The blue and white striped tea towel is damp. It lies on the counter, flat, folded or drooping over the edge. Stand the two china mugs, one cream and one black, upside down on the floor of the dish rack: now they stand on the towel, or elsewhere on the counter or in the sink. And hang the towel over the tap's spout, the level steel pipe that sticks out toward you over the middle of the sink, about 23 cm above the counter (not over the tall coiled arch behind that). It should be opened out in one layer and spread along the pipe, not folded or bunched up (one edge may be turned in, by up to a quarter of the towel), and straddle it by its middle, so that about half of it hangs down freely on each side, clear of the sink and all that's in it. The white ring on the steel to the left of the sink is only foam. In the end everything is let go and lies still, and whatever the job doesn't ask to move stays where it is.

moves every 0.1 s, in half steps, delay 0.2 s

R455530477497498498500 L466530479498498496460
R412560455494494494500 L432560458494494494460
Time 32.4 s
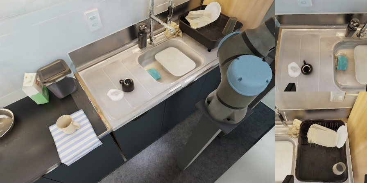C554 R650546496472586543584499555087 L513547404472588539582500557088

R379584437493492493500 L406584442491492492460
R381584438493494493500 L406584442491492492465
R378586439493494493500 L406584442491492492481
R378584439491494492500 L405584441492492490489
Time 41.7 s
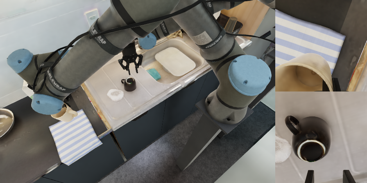C554 R484672408509595469596500529047 L408661348504600507557492582007

R461524490502500501522
R476516492502500501508
R490510496
R503504499
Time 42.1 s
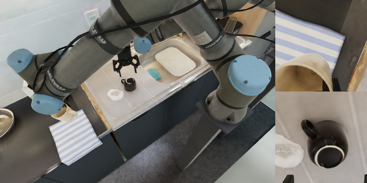C554 R477675406507595470596502529087 L408661348504600507557492582007

hold
hold
R503528499
R504556498499502497500
R508578495
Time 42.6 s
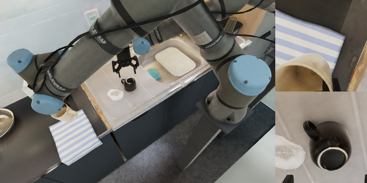C554 R476677406507595471596501528088 L408661348504600507557492582007

R509582496
R507566497
R506556499
R503546499
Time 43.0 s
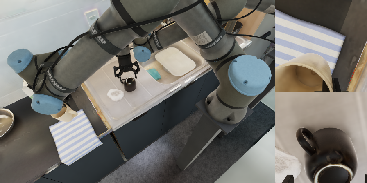C554 R477688406508595470596501528088 L408661348504600507557492582007

R501544498
R500536500
R500526500
R500516500
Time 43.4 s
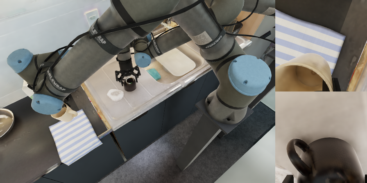C554 R478696406508595470596500528088 L408661348504600507557492582007

R500510500
R500506500500500500460
R502504501498500499460
R503504499498500499460
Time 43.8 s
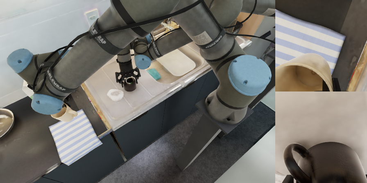C554 R477698405508595470596500528088 L408661348504600507557492582007

R503504499499500497460
R502504501501498498460
R502504501501498498460
R502504501
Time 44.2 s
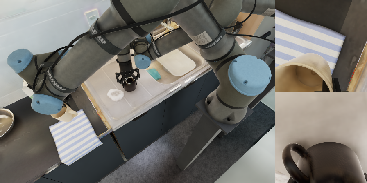C554 R477698405509595470596500527077 L408661348504600507557492582007

R503504499
R503504499
R503504499
R503504499
R503504499
R503504499
R503504499
R503504499
R503498499
R503492499
R503482499
R502472501
R498474499
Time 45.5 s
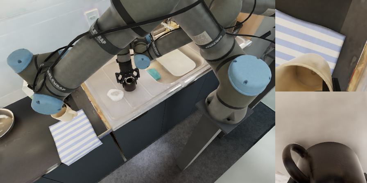C554 R478698405509595470596499528077 L408661348504600507557492582007

R497482501
R497492501
R498492499
R496492500
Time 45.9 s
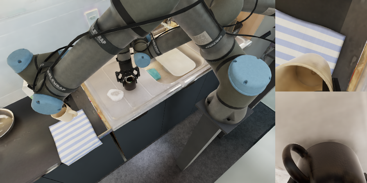C554 R478696406510595470596499528077 L408661348504600507557492582007

R496492500
R496492500
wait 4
R500486500 L528490512514504497493
R500474500 L555478525527510491493
R503450502 L579470535536514487493
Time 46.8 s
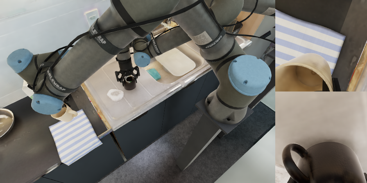C554 R478695405509595470596499528077 L408660348504600507557492581007

R507438504 L578470534534514486493
R514426508 L579470535534512486493
R518428509 L578470534534512486493
R537436513 L579470535536512487493
